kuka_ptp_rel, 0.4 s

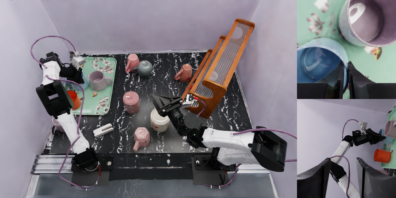R joints 64 66 24 55 35 78, 222 -7 279, 87 46 17, 20 -1 -98, 45. L joints 24 131 114 -63 40 63, 463 421 78, 40 -53 -74, -71 -70 12, 7. Camera -179 20 953, 50 1 -86, 0 -100 -1

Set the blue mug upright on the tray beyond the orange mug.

R: GRIP(44.8)
L: PTP_REL {A1 -0.03, A2 -0.61, A3 -0.92, A4 0.87, A5 0.01, A6 -0.55}
L: GRIP(33.6)
